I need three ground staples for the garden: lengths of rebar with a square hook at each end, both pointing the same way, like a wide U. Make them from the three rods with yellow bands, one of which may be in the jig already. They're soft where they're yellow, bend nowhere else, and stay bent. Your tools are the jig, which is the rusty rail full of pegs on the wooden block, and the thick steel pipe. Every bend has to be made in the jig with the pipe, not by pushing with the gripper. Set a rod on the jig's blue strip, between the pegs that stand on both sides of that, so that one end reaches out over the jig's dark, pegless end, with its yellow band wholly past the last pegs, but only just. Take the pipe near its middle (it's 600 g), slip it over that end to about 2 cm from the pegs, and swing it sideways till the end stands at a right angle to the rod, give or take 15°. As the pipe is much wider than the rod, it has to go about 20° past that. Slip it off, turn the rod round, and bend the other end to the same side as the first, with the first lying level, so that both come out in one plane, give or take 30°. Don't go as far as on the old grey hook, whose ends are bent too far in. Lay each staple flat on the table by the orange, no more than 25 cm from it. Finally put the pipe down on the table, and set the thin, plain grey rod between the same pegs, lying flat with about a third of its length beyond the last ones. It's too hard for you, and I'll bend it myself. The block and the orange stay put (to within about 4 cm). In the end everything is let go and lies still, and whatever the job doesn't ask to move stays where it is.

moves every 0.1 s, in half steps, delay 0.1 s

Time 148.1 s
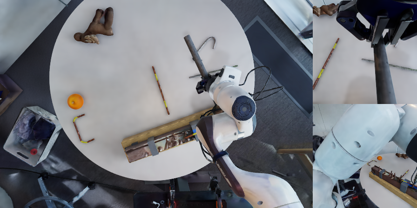C598 R547742247489597523412501453028e576628129

R482494501503478503490
R484494501503478503490
R484494503503480503490
R486494502501480504490
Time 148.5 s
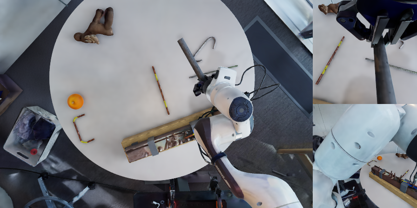C598 R544742245487597522415501447028e576627128

R486492502501482504490
R488492503501482504490
R493492506504486505490
R498492509504490505490
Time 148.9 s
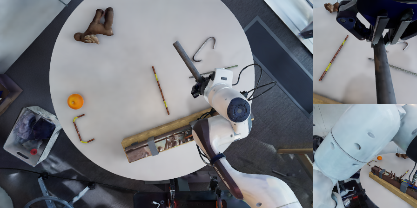C598 R542742244486597521418501443028e576627128

R501492510503492503490
R501492512503492503490
R501492512503492503490
R501494512503494503490
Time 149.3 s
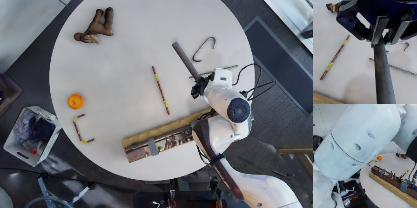C598 R542742244485597521419500442028e577627128

R503496512503496503490
R503496512
R503498510
R503500510
